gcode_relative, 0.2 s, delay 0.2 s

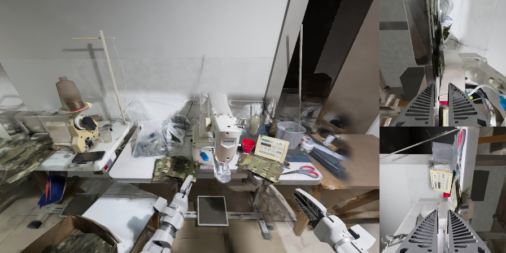R 453 -420 79, 98 20 -1, -1 0 -100, 22. L 578 31 19, 94 -35 1, -1 -1 100, 31. Base. Camera 41 23 646, 86 1 -50, 1 -100 -1

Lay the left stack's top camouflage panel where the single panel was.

T1 G91 G1 X0.0 Y0.0 Z0.0 A0.0 B0.0 C0.0 S23.6
T2 G91 G1 X1.4 Y-1.5 Z-0.2 A0.0 B0.0 C0.0 S31.7
